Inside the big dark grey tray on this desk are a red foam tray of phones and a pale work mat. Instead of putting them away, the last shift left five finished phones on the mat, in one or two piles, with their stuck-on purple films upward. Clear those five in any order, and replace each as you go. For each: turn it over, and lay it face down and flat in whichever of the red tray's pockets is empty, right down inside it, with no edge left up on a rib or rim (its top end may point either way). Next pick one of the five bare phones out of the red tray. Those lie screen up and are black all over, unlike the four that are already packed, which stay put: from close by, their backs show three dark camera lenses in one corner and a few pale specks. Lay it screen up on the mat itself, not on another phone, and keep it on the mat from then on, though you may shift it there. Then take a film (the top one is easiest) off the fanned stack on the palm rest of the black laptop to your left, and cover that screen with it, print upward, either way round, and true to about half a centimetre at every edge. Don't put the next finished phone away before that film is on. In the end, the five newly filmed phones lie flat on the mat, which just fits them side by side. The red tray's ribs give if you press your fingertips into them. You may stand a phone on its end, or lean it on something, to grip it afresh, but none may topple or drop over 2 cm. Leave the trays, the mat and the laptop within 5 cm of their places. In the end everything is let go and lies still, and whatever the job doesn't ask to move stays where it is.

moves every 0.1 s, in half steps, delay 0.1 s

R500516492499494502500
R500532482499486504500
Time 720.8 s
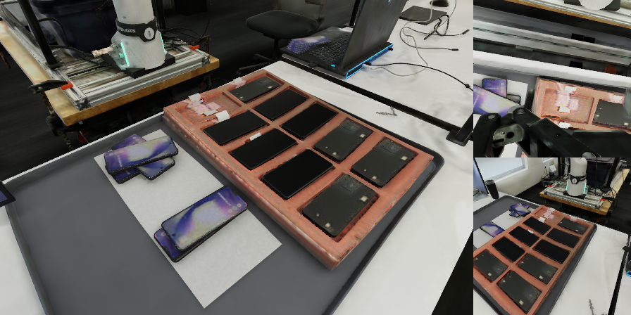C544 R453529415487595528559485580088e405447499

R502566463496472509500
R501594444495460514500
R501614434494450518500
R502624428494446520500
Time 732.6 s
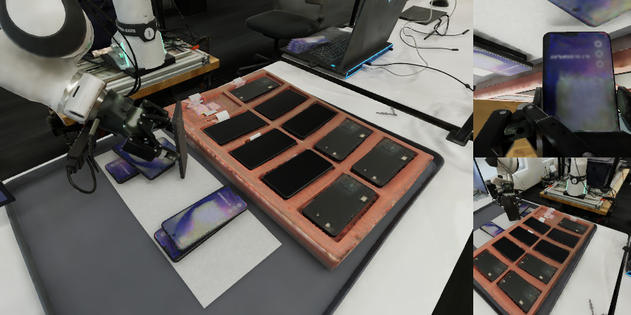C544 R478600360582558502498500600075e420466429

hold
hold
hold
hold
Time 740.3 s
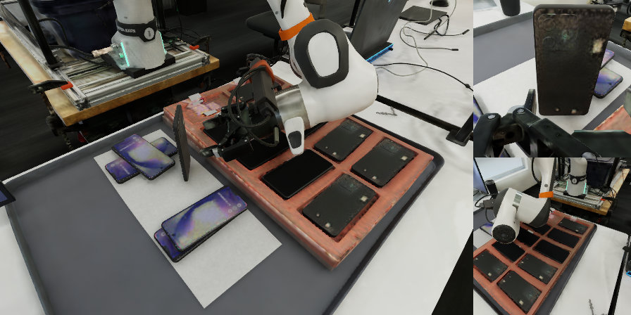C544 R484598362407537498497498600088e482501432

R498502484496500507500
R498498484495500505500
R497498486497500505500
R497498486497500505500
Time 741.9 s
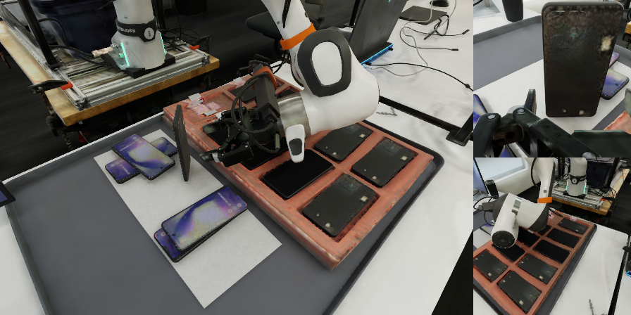C544 R484599360406534498497499600088e483505431

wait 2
R486502501
R473506500
R473506500
R469508501
R471508501
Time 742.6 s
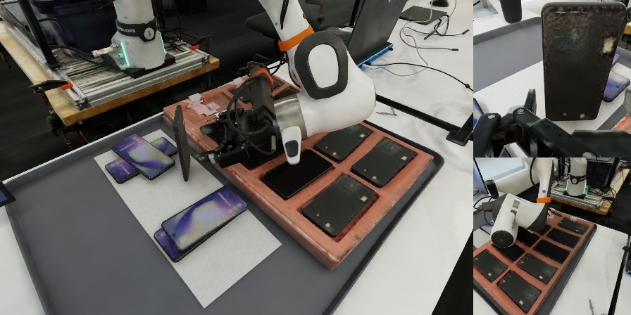C544 R481599360406533499499499600088e482505430

R474510502
R476510502500494498500
R476510502499494496500
R480508501499494496500
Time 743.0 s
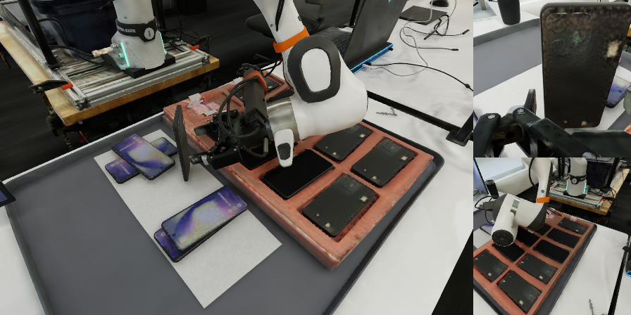C544 R478600360405532499498499600088e481504429

R480508501499496496500
R479508499
R483506498
R487506499
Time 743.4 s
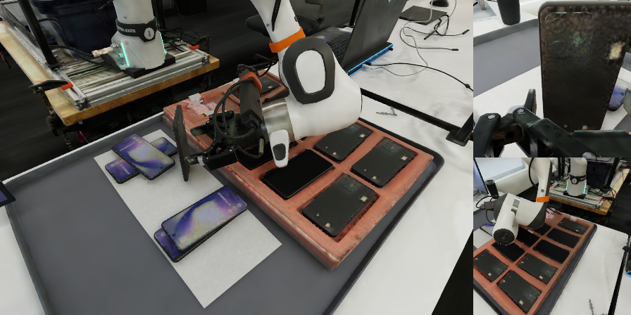C544 R476601360405532499499499600088e480503429

R489504498
R494504499499496496500
R494504499499496496500
R494504499499496496500
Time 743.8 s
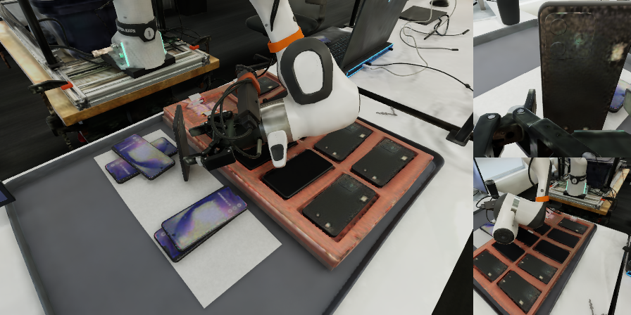C544 R476601360406533499498499600088e480502429

R494502499
R494500499
R496498499
hold
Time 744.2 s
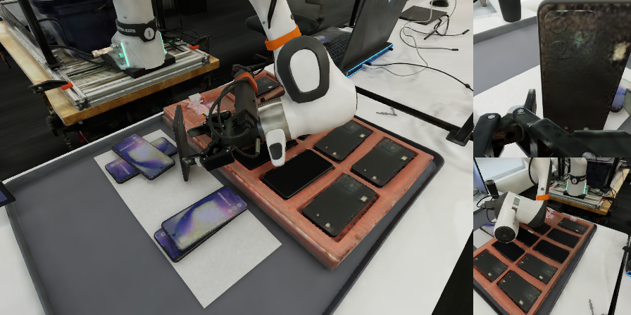C544 R475601360406534498497499600088e480500429

hold
hold
hold
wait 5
R502502500500500500460
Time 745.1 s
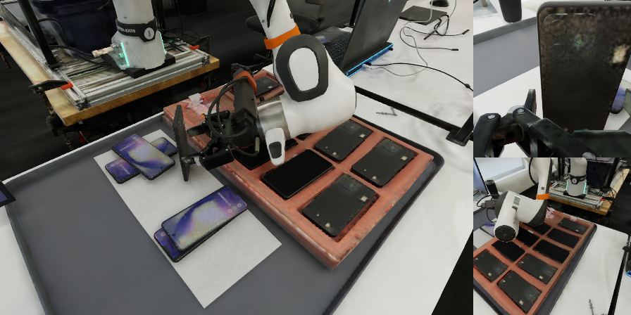C544 R475601360406534497497500600088e480500430

R500502498500500500460
R500502498500500500460
R500502500500500500469
R500502500500500500469
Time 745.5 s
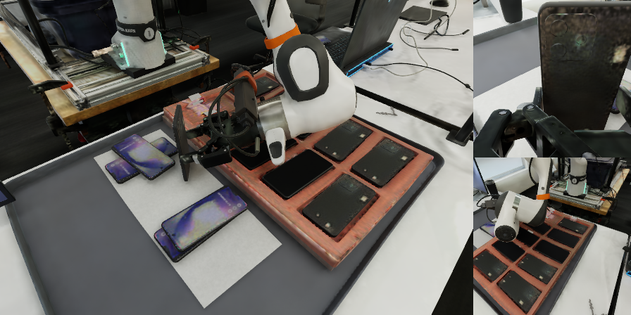C544 R475601360406534497497500600075e480499430

R500502500500500500469
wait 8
R500482500
R500460500
R500414500
R500368502
R501350522507494488490
R500350545515488476490
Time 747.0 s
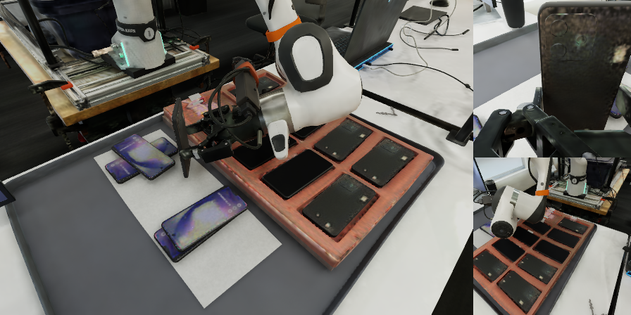C544 R477592358407536496496502600075e478493432

R500396568522484464490
R497444585524482453490
R493484594527482448490
R487502595527482448490
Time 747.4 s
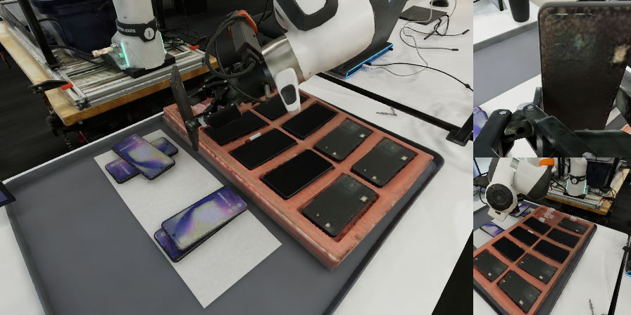C544 R480582366418556491486495599075e468473440

R487506593527480448490
R488506591526480447490
R492502590526480447490
R494498590525480447490
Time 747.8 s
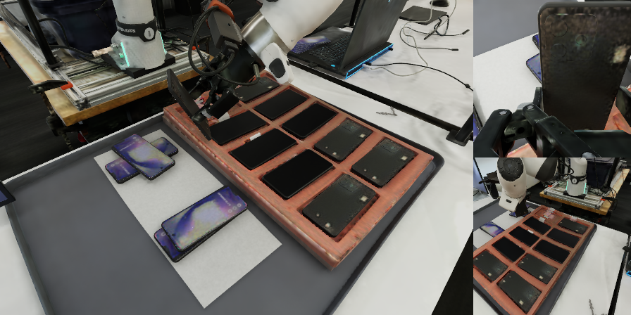C544 R481587376436576492475489596075e457461447

R496496589525480447490
R498496587523478447490
R499498584523478447490
R499498582521478448490
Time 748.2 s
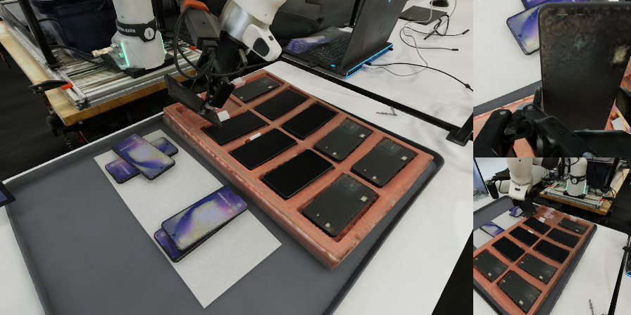C544 R483591387458591497463486592075e448453455

R501498582521478448490
R500496580519478448490
R502496578519478448490
R503496575516476447490
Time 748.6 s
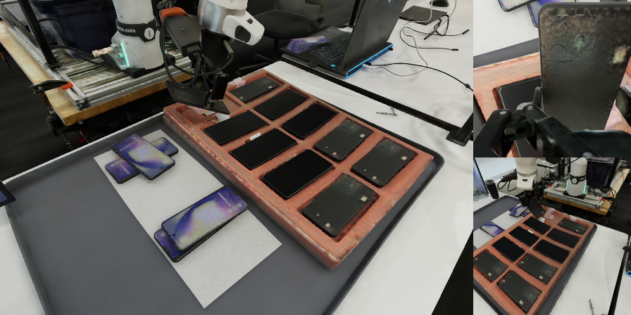C544 R484594397480598504453487587075e442449462

R503496573516476447490
R502498569514476447490
R503500565513478450490
R502502561511478452490
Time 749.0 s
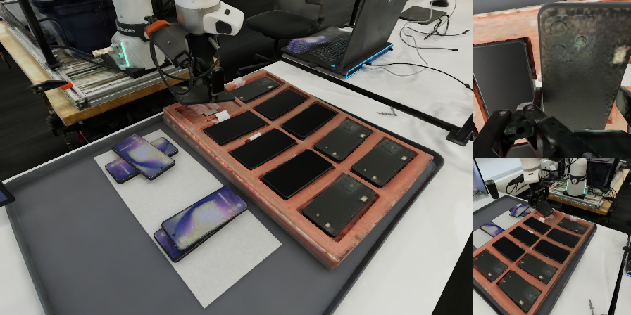C544 R486597408506599514443492582075e439447466

R501496541506482466490
R502504524502486475490
R505510513500490484490
R509514510499492486490
